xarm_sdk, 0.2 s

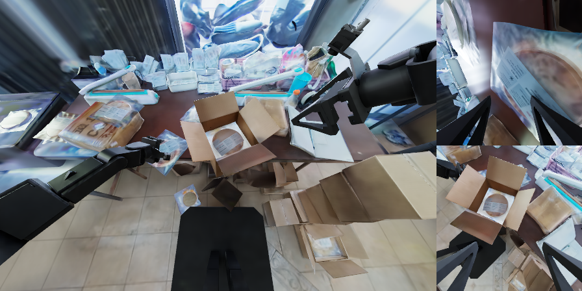R 439 -180 376, 40 42 -82, 72 -69 -1, 100. L 523 303 48, 65 -19 -74, -71 21 -67, 61. Base. Camera 219 23 588, 50 1 -87, 1 -100 0
right.set_servo_cartesian([438.5, -180.1, 376.0, -179.5, -35.1, 45.7])
right.set_gripper_position(848)
left.set_servo_cartesian([523.1, 302.7, 48.0, -137.6, 0.0, -106.6])
left.set_gripper_position(517)
base.move(0.0, 0.0, 0.0)

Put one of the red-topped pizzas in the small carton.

right.set_servo_cartesian([438.4, -179.9, 375.8, -179.5, -35.1, 45.7])
right.set_gripper_position(850)
left.set_servo_cartesian([517.7, 305.1, 68.8, -138.5, 0.1, -106.5])
left.set_gripper_position(523)
